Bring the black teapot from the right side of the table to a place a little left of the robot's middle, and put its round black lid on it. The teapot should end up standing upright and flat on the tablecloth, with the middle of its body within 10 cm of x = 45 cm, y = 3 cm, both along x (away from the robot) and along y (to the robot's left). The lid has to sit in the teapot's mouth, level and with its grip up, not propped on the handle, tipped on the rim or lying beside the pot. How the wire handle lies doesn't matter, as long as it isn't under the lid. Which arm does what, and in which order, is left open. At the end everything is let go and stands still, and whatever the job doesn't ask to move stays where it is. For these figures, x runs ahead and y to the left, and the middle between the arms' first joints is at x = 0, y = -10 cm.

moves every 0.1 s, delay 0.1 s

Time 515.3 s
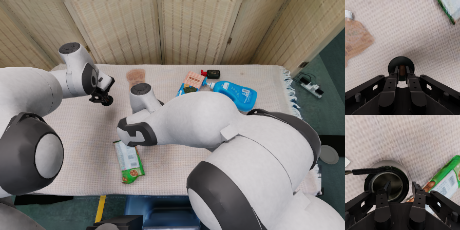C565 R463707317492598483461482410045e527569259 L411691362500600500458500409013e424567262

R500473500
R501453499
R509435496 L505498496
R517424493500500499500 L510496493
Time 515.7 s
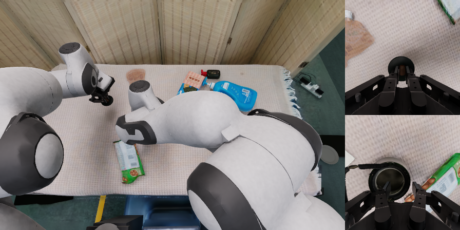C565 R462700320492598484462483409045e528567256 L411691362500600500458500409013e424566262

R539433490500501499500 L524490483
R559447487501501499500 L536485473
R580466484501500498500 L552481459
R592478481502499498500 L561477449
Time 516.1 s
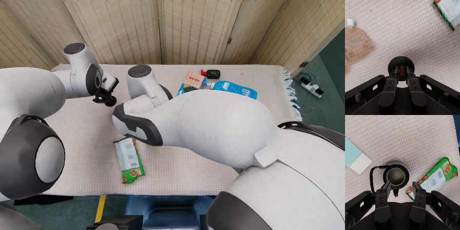C565 R469684322494599488460486409045e533559248 L418691360501600500457500410013e426565260

R596484479502499499500 L566480443
R595485479503499499500 L566483439
R593485479504499500500 L564488438
R591485480505499500500 L562492439
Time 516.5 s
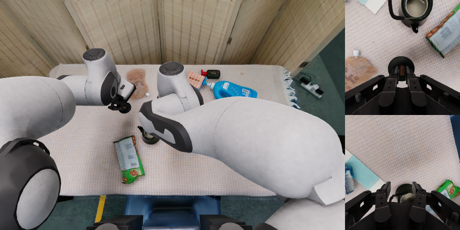C565 R499679321497600491459491409045e542552236 L442686345501600499456499410013e432558249

R590485480506498499500 L556494444
R589486480506498499500 L550495449
R582487481506498499500 L534495460
R575489481505498499500 L521495470
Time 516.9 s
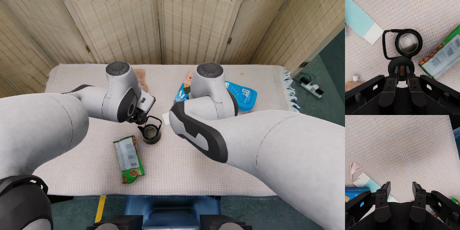C565 R525675320499600496459496409045e548549225 L460686332501600499456499410013e435554241

R557492483504497499500 L507495481
R541494484503497499500 L499496489
R522497485502497499500 L496496493
R511499486501497500500 L496497494
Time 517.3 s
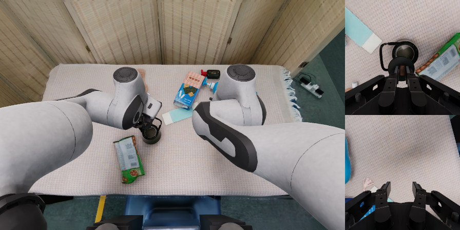C565 R540672318500600500459499409045e551548219 L463686328501600499456499410013e435553238

R506501487 L496497494
R505501488 L496497494
R505502488 L496497494
R505501488 L497497496
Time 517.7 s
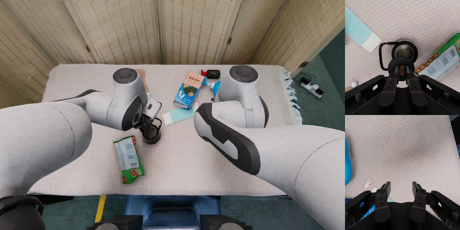C565 R540672318500600500460500409045e551548217 L462685328500600500457500410013e435553237

R504501490 L498498498
R503500493
R501499496
hold
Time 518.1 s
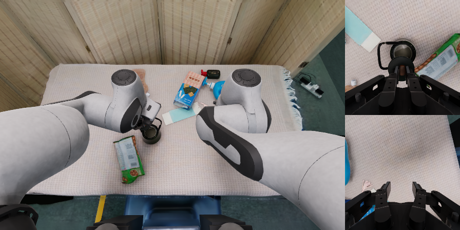C565 R542673315500600500461500408045e551548215 L462685327500600501458501409013e435552235

R498500500
R497500501
R498501502
R499501502
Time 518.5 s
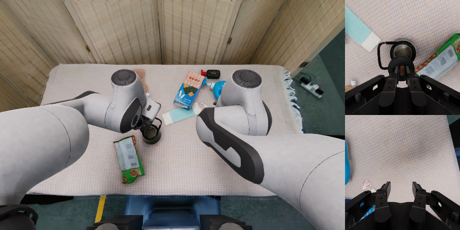C565 R541672315500600500461500408045e551548215 L462685327500600501458501409013e435552235

R500501502
R500501502
R500501502
R500501502
R499501502
R500501502 L505506498
R500501502 L510510494
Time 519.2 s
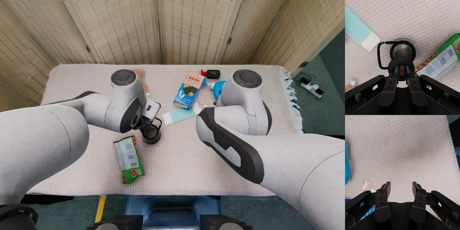C565 R541672315499600500461500408045e551548215 L462685327500600500458500409013e435552236

L515522490
L520533486
L517536488
L512534491
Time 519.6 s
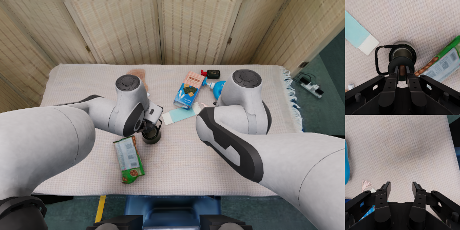C565 R541673315499600500461500408045e551548215 L465692324500600501458501409013e436554239

L507525496
L504517498
L504511499
L503508500
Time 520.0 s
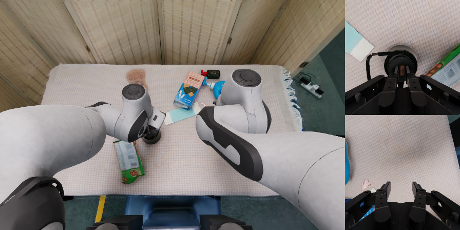C565 R541673315499600500461500408045e551548216 L466699323500600500457500409013e438556244

L503507500
L503509499
L503509499
L503509499
L503509499
L503509499
L503509499
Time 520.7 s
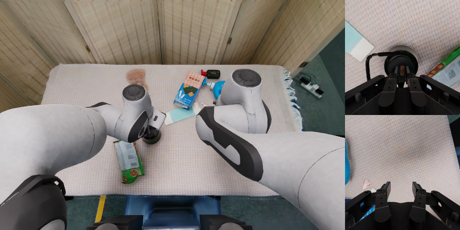C565 R541673315499600500461500408045e551548216 L466699323500600501458500409013e438556244

L503509499
L503509499
L503509499
L503509499
L503509499
L503509499
L503509499
L503509499
L503506499
L503502499
L503499499
L503496499
L503496499
L503496499
L503496499
L503496499
L503496499
L502496499
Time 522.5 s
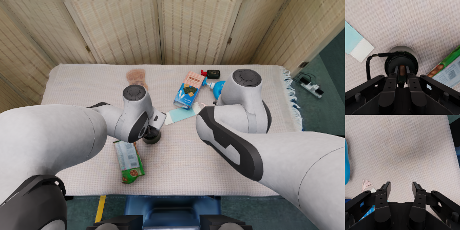C565 R541673315499600500461500408045e551548216 L466699323500600501458501409013e438556244

L502496499
L501496499
L501497499
L500497498
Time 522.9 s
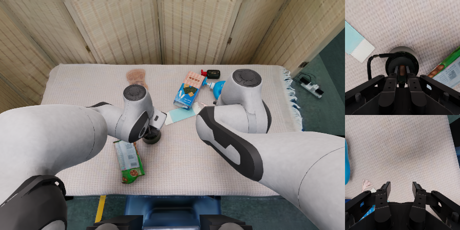C565 R541673315499600500461500408045e551548216 L467699324500600501458501409013e438556244

L500498498
L500498498
hold
hold
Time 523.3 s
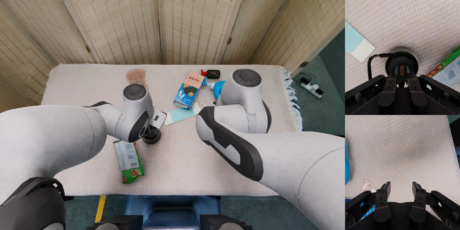C565 R541673315499600500461500408045e551548215 L467698323500600501458500409013e438556243

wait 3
L500503499
L500505500
L500507500
L499510499
L499512499
L500514500
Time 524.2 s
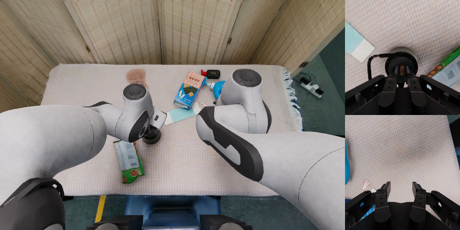C565 R541673315499600500461500408045e551548215 L467698323500600500458500409013e438556243

L500512501
L500510502
L500509502
L500509502
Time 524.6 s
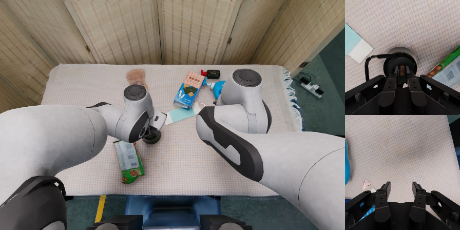C565 R541673315499600500461500408045e551548215 L467699323500600500458500409013e438556244

L500509502
L500509502
L500509502
L500507501
L499502501
L499502501
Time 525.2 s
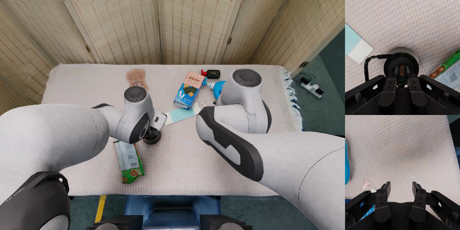C565 R541673315499600500461500408045e551548215 L467701323500600500458500409013e439557245

L499502501
L499502501
L499502501
L499502501
L499502501
L499502501
L499502501
L499502501
L499502501500500500517
L499502501500500500517
L499502501500500500517
L499501500499500500508
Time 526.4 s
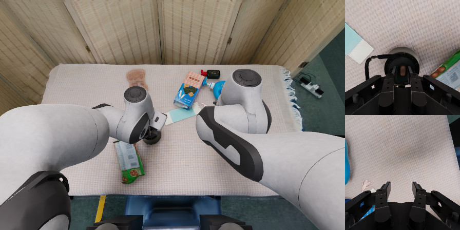C565 R541673315499600500461500408045e551548215 L467701323501600501458501409030e439557246

L498495499
L498489499
L498473499
L498457499
L495436501
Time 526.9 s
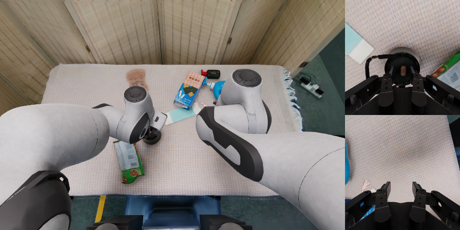C565 R541673315499600500461500408045e551548215 L467699323500600500458500409031e438556243

L491419503
L484418504500502500512
L478423505500502500512
L478442502500502500511
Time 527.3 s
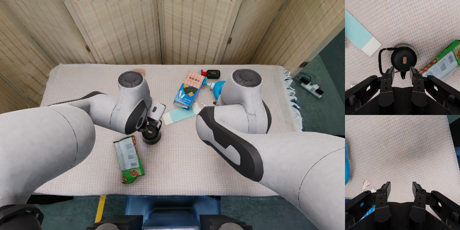C565 R541673315499600500461500408045e551548215 L465683326500600500459500409038e436552235

L481458501
L488474498
L494483496
L497487496
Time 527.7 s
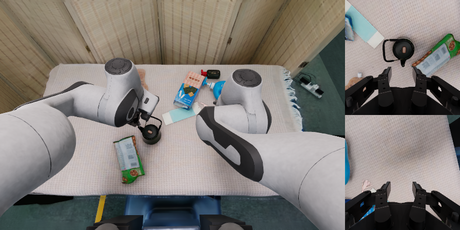C565 R541673315499600500461500408045e551548215 L461673327499600501460501409045e433550228

L498488496
L498488496
L498488496
L498488497
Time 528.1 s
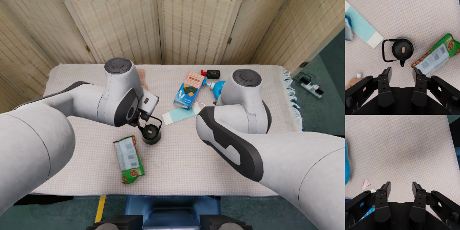C565 R541673315499600500461500408045e551548215 L461672327499600500459500409045e433550228

L498490498
L498494499
L499498499
hold
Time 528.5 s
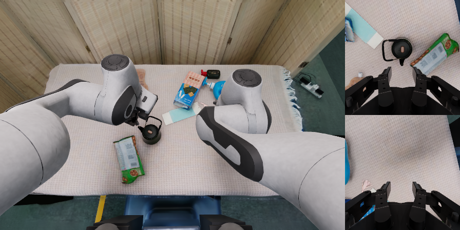C565 R541673315499600500461500408045e551548215 L460669326500600500458500409045e432549226

L500503499
L500503499
L500503500
L500503500
L500503500
L500502500
L500502501
hold
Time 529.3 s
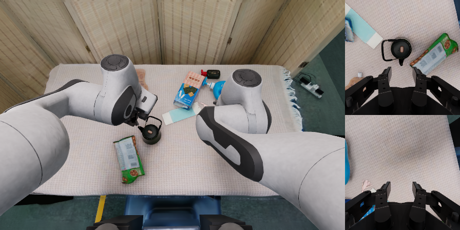C565 R541673315499600500461500408045e551548215 L460670326500600499458499409045e432549226

hold
hold
hold
hold
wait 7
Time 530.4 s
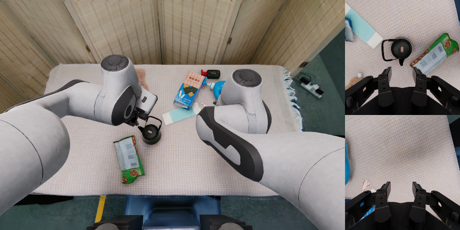C565 R541673315499600500461500408045e551548215 L460670326500600500458500409045e432549226

hold
hold
hold
hold
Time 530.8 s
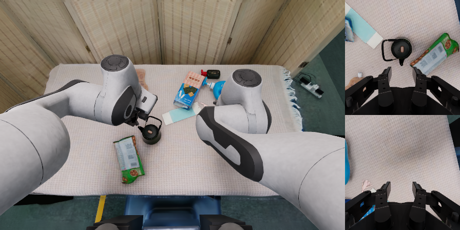C565 R541673315499600500461500408045e551548215 L460670326500600500458500409045e432549226

done
